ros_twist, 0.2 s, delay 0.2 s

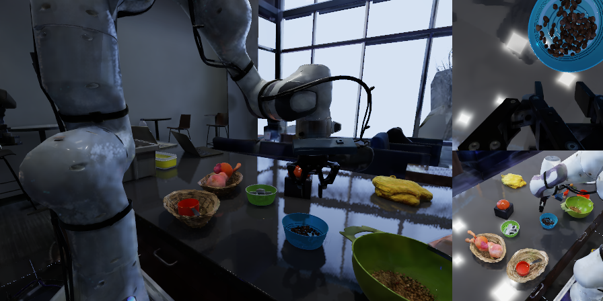R 470 -221 114, 9 -1 -100, -47 88 -5, 42. Camera -133 -422 370, 74 64 -21, 65 -76 -2

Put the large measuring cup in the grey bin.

twist: {linear: {x: -0.036, y: -0.141, z: 0.016}, angular: {x: 0.02, y: -0.08, z: -0.02}}
gripper: {position: 0.042}
